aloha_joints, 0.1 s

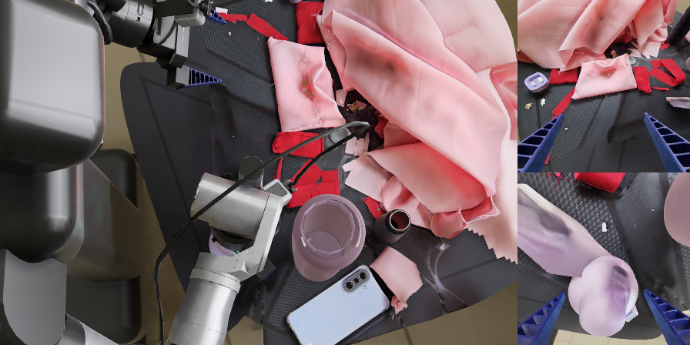R joints -39 -28 62 -98 -39 88 -57, 243 -91 28, 0 0 -100, 59 -80 0, 103. L joints 49 17 -12 -140 10 29 92, 235 220 152, 79 -11 -61, -13 -99 2, 103. Camera 271 -246 1368, 1 20 -98, 100 -7 0
[0.864, 0.292, -0.213, -2.441, 0.169, 0.507, 1.601, 1.00, -0.682, -0.491, 1.075, -1.714, -0.677, 1.542, -1.003, 1.00]

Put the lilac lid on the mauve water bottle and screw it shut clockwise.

[0.864, 0.292, -0.213, -2.441, 0.169, 0.507, 1.601, 1.00, -0.675, -0.480, 1.086, -1.683, -0.666, 1.519, -1.010, 0.97]
